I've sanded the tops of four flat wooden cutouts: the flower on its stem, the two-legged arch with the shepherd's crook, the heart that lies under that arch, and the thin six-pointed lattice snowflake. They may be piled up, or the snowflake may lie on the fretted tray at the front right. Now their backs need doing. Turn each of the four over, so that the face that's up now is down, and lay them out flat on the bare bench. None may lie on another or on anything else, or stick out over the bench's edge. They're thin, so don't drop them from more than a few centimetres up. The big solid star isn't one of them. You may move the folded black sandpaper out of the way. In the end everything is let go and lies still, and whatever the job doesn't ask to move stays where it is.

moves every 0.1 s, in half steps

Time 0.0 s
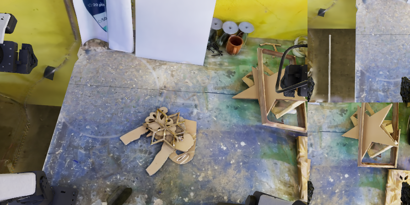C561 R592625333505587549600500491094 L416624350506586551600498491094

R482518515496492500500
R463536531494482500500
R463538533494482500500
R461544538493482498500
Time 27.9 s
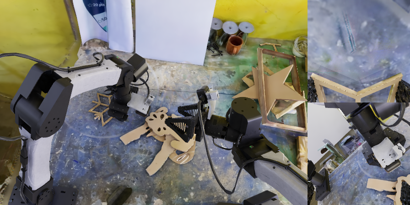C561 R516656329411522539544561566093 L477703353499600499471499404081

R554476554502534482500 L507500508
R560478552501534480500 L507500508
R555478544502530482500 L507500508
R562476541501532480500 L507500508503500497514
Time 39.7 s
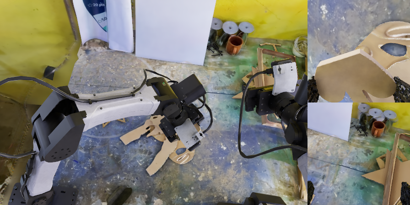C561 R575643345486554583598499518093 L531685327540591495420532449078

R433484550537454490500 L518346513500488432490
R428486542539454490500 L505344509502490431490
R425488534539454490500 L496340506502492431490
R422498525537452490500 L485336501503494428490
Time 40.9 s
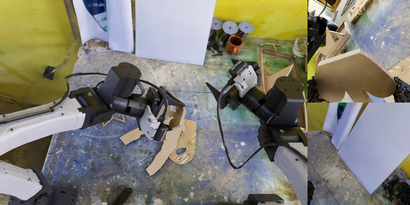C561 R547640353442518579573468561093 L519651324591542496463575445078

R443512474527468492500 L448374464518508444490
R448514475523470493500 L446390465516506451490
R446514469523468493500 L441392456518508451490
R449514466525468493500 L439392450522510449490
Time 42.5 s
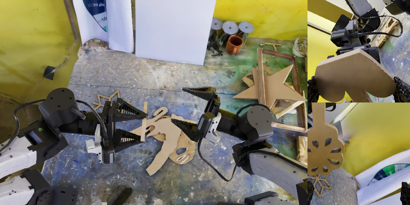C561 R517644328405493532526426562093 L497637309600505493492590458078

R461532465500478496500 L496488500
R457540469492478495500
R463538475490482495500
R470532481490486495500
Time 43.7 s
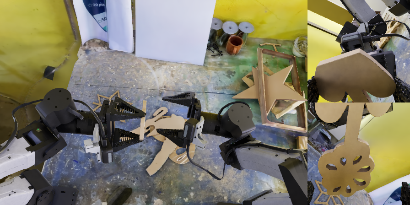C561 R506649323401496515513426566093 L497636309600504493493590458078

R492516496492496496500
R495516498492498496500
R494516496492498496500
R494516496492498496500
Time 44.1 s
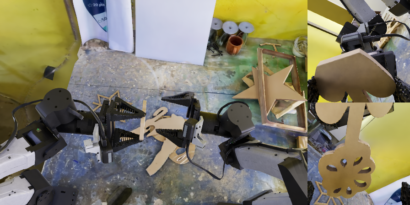C561 R506649323401496514513426567093 L497636309600504493493590458078

R497516497492498496500
R497516499493498498500
R500512500
R499508498
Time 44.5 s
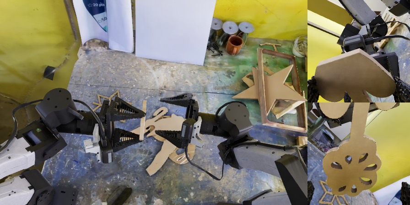C561 R505651323401498514511428569093 L497636309600504493493590458078

hold
R501498497
hold
hold
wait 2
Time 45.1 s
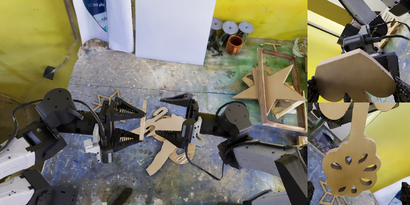C561 R505651323401497514512428569093 L497636309600504493493590458078

hold
hold
hold
hold
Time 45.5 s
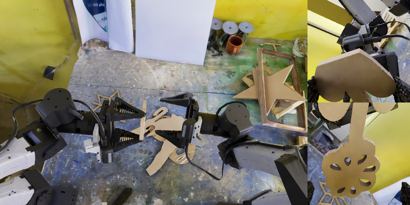C561 R505650323401497513512428569093 L497636309600504493493590458078

hold
R490504497
R483504496498496501500
R478504493498494501500
R485500499
R484490504
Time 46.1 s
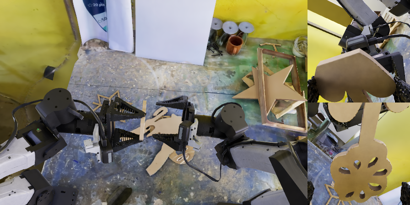C561 R503653321401498510509430571093 L497636309600505493493590458078

R483486506503498503500
R479486508
R477484513504498505500
R481480513504500505500
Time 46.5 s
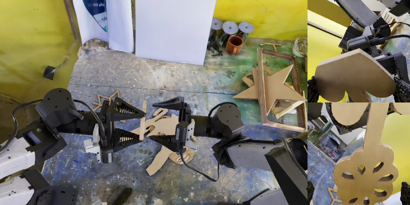C561 R501653320400498507507431572093 L497636309600505493493590458078

R488480513504502505500
R493478511506504504500
R493480511506504504500
R494480513506504504500
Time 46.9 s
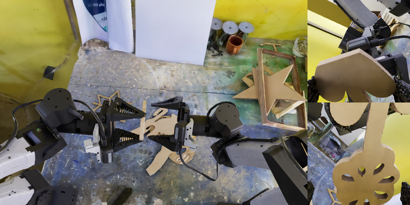C561 R500653320400498506506431572093 L497636309600505493493590458078

R494480513506504504500
R496484512506504504500
R496490508
R500496504
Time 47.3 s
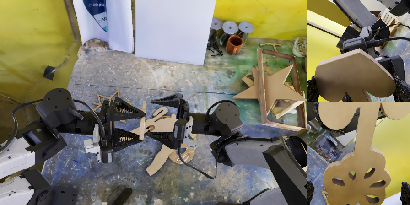C561 R499651322400496508509429570093 L497636309600505493493590458078

hold
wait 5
R496500501
R490502502497498499500
R490502502
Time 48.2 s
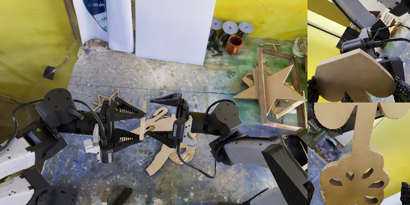C561 R498650322400495508509429570093 L497636309600505493493590458078

R491502499
R496506500
R496506500
R496506500497498499500
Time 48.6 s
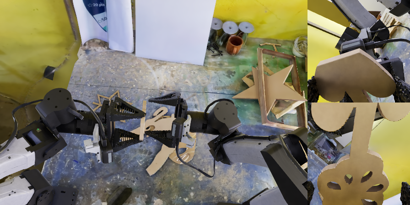C561 R498650322400495507509429570093 L497636309600505493493590458078

R496506500
R493508498
R489502498499496498500
R486500497
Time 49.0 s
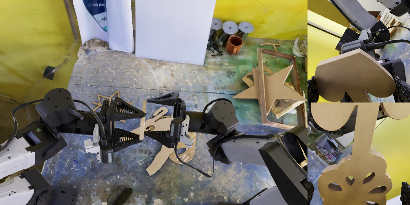C561 R497651322400495506508429570093 L497636309600505493493590458078

R485502499500496500500
R487508499497496499500
R487508500
R492502501
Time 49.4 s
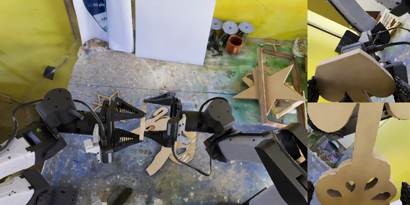C561 R495651322400495504506429570093 L497636309600505493493590458078

R494500500
R498502501
hold
hold
hold
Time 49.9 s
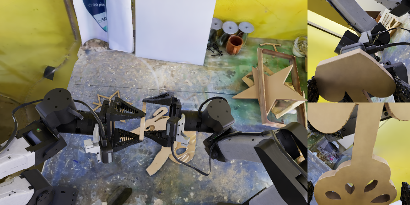C561 R494651322400495504506429570093 L497636309600505493493590458078

R500500500499498498460
R500500500499498498460
R500500500500498500460
R500500500500498500460
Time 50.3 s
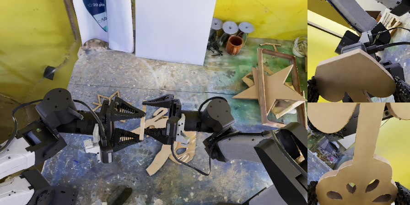C561 R494651322400495504506429571079 L497636309600504494493591458078

R500500500500498500460
hold
hold
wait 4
L500502500500500500517
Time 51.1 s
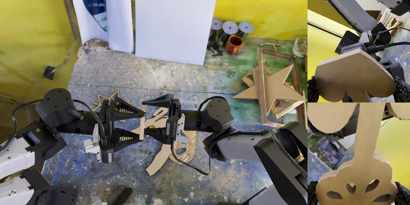C561 R494651322400495504506429571079 L497636310600504494493591458078

L500500500500500500517
L500500500500500500515
hold
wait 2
R502508529498510494490 L485500501504496499500
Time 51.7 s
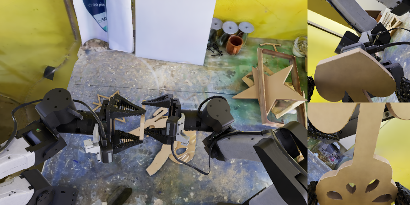C561 R494651322400495503505429571079 L497636310600504494493591458093

R505516558494520489490 L473500502505492496500
R505528581492528484490 L456500503508486493500
R509544597490534478490 L448512503508482493500
R509554593488534474490 L450522504505484496500
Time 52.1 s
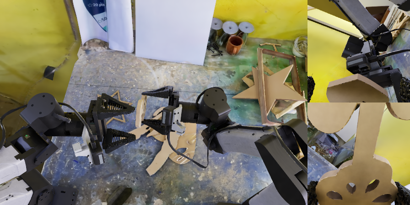C561 R493651330401500510508431572079 L491632310600500500500593464093

R511562592487534471490 L463522505504488499500
R515566591486534469490 L477522507500490500500
R518564583489530470490 L485528501497496503500
R524570581487530466490 L485530501497496503500
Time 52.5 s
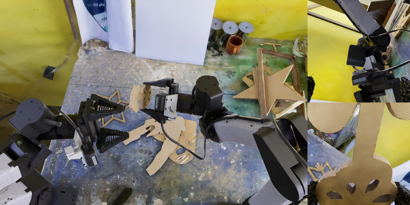C561 R494659344404514525510436576079 L486631310600496506506595468093

R529572579488528462490 L484528502498494501500
R527562567489524466490 L485530499
R534568562488524462490 L491530499
R539576560486522458490 L496524500
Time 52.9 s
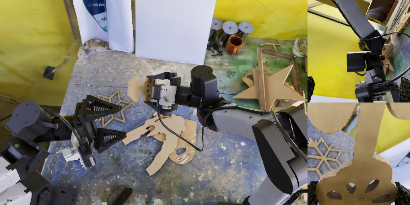C561 R496666354410528533510439578079 L485632311600495508507595469093

R535566549489518464490 L497524499
R543570546487518460490 L497526499
R550574543485516454490 L497526499
R561576550485516448490 L497520499
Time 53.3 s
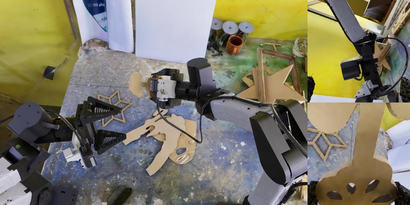C561 R501675363421548539507443582079 L485634311600497509506594467093

R570576551483516444490 L497506499
R577576542481512443490
R580576532478508440490
R587572521476504441490
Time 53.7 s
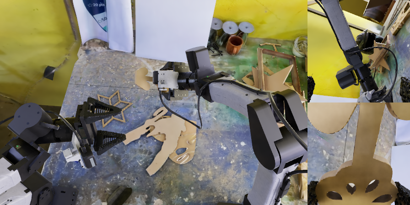C561 R510683373438568540500449586079 L484635310600497508506594467093

R590568511473502440490
R596562498471498440490
R596558490468496442490
R599554478466492442490
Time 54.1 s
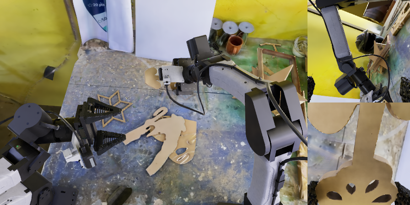C561 R519688377456583535492457590079 L484635310600496508506594467093

R600550469463490441490
R602544458459486443490
R601538451456484446490
R601532445455482448490
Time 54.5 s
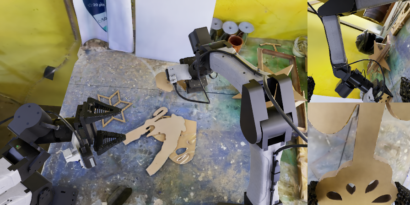C561 R533693378479595522480474594079 L484635310600496508506594467093

R596528443455482453490
R580524440460484462490
R562526454465486470490
R548526467473488478490
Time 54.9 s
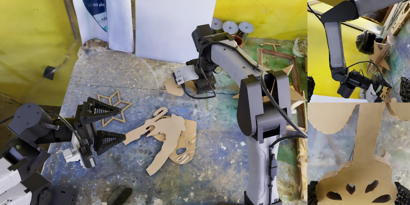C561 R541695377493599510473489596079 L484635310600496508506594467093

R536526482477492485490
R532524482481492488490
R529520481481494490490
R529518481483494489490
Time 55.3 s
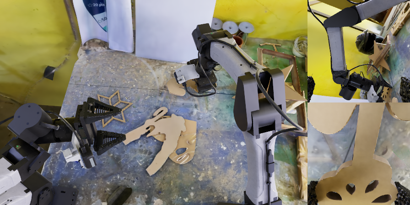C561 R543697379495600507472492596079 L484635310600496508506594467093

R528518483483494489490
R528520483483494489490
R525518480484494491490
R523516475484494491490
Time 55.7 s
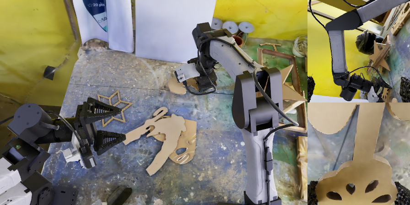C561 R544699380497600507472493596079 L484635310600496508506594467093

R521512471485494493490
R519510471485494493490
R519510471485494493490
R519510471485494493490
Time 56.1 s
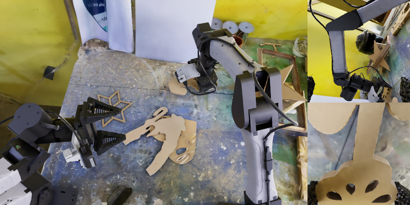C561 R545699380497600506471494596079 L484635310600496508506594467093

R517510472485496495490
R513508478490498495490
R506504487493498498490
R502502493
